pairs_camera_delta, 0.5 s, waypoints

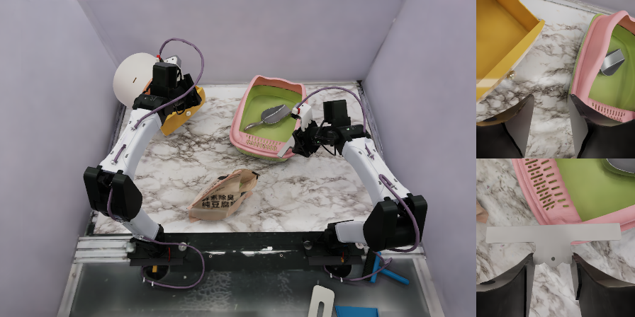R 207 -48 908, -57 -3 82, 61 -69 40, 44. L -159 -205 904, 21 -42 88, 93 -19 -31, 45. Camera 951, -2 -49 -87

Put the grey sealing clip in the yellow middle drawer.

R: position x=-128 y=-107 z=-41 rotation rx=+6.9 ry=-17.3 rz=-7.6 grip=-44 | L: position x=+53 y=+15 z=-12 rotation rx=-22.8 ry=+46.8 rz=+6.2 grip=+2
